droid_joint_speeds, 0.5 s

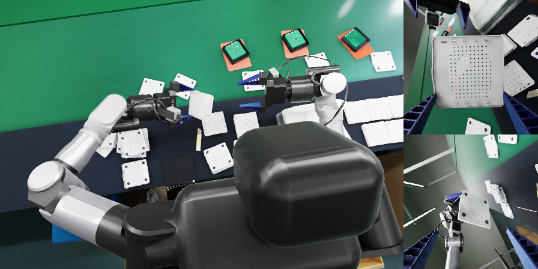R joints -22 -25 -11 -89 -99 88 -53, 382 -94 258, 22 95 -24, -42 -13 -90, 103. L joints -44 67 -53 -91 -38 -43 47, 396 82 214, 10 -89 -43, -72 23 -65, 100. Camera 74 106 1022, 24 -5 -97, -17 -99 1

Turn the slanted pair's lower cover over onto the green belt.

[-0.02, 0.10, 0.04, 0.10, -0.08, 0.01, 0.08, 0.00, 0.06, -0.26, 0.17, 0.19, 0.10, -0.14, 0.31, 0.13]
